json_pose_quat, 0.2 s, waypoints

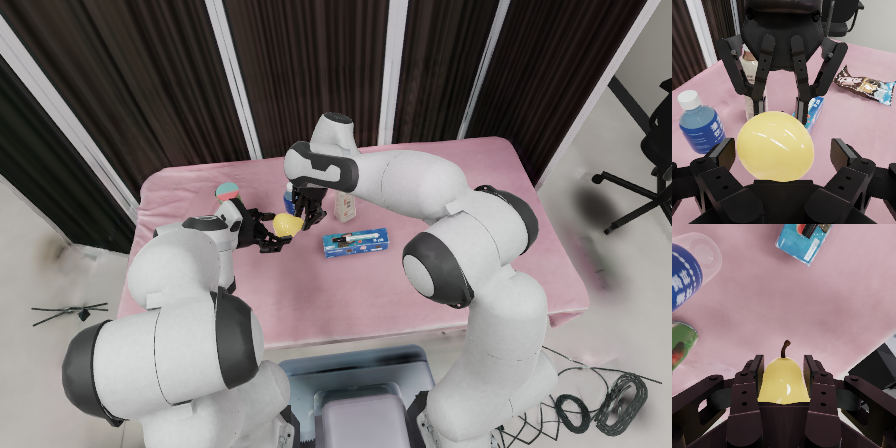R 503 107 212, -21 35 -91, -85 -53 0, 35. L 466 163 236, 43 -73 -53, -86 -52 3, 85. Camera -140 29 1135, 56 -1 -83, -7 -100 -3
{"right": {"position": [0.503, 0.107, 0.212], "rotation": [0.102, -0.855, 0.475, 0.181], "gripper": 0.035}, "left": {"position": [0.466, 0.163, 0.236], "rotation": [0.248, 0.764, -0.425, 0.416], "gripper": 0.085}}

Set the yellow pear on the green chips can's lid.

{"right": {"gripper": 0.000}, "left": {"position": [0.473, 0.157, 0.227], "rotation": [0.241, 0.762, -0.428, 0.422]}}
